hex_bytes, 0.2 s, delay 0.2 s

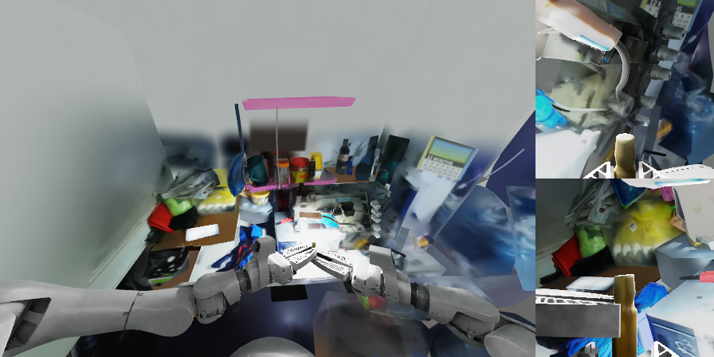R 174 501 335, -80 23 56, 60 26 75, 33. L 152 476 346, 88 12 46, 47 -39 -79, 14. Base. Camera 659, 0 49 87, 100 0 0

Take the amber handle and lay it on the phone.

8228137AD7FC8017E5B2E8117E87C37F6806808FFF800800800
